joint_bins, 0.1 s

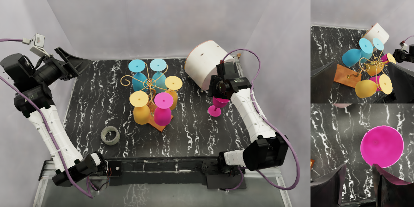R joints 9 76 73 -53 11 17, 308 -277 205, 57 -10 -82, -19 -98 -1, 47. L joints 30 68 98 -44 62 -24, 278 286 478, 85 -52 -11, -37 -73 58, 88. Camera -185 8 959, 51 2 -86, -1 -100 -3

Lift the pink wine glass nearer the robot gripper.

128 128 128 128 128 128 133 128 128 128 128 128 128 254
